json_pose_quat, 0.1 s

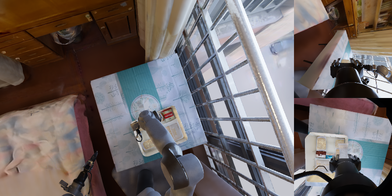R 390 -327 120, 0 -1 -100, 98 -19 1, 46. L 416 48 156, 38 -82 -43, 18 -39 90, 46. Camera 413 -333 1361, 7 -6 -100, -62 -79 1
{"right": {"position": [0.390, -0.327, 0.120], "rotation": [0.004, 0.771, 0.637, 0.000], "gripper": 0.046}, "left": {"position": [0.416, 0.048, 0.156], "rotation": [0.522, 0.825, 0.183, 0.114], "gripper": 0.046}}

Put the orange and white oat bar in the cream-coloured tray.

{"right": {"position": [0.360, -0.306, 0.109], "rotation": [-0.002, 0.779, 0.627, -0.002], "gripper": 0.042}, "left": {"position": [0.416, 0.048, 0.157], "rotation": [0.523, 0.825, 0.182, 0.114]}}
